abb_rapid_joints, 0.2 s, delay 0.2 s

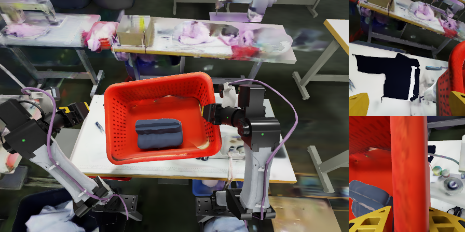R joints 5 80 128 -89 -28 9, 249 -153 781, 63 52 -58, 32 -85 -43, 23. L joints 49 76 121 -92 55 15, 235 314 793, 88 -23 -42, -6 -92 39, 75. Camera -135 -45 1306, 56 2 -83, 4 -100 0
T_ROB_R: MoveAbsJ [4.6,79.6,127.8,-89.3,-28.3,8.8], vmax, fine, tool0;
T_ROB_R: g_MoveTo 23.1;
T_ROB_L: MoveAbsJ [49.2,75.9,121.0,-91.5,55.0,15.3], vmax, fine, tool0;
T_ROB_L: g_MoveTo 74.8;

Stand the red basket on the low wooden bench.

T_ROB_R: MoveAbsJ [4.6,79.6,127.8,-89.3,-28.5,8.7], vmax, fine, tool0;
T_ROB_R: g_MoveTo 0.0;
T_ROB_L: MoveAbsJ [50.0,76.6,122.8,-92.4,57.7,15.6], vmax, fine, tool0;
T_ROB_L: g_MoveTo 75.4;
